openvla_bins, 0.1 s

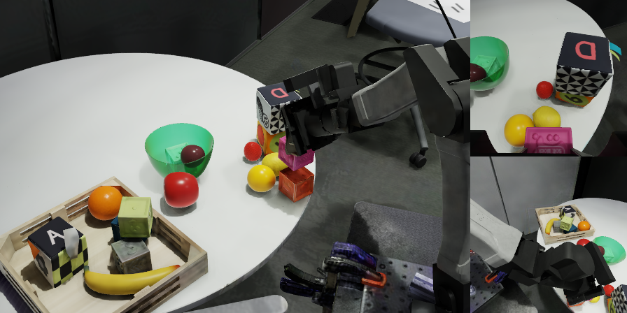R 130 -19 1169, -46 7 89, 82 -36 45, 44. Camera 822, 0 -79 -62

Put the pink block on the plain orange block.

128 128 128 127 127 128 253
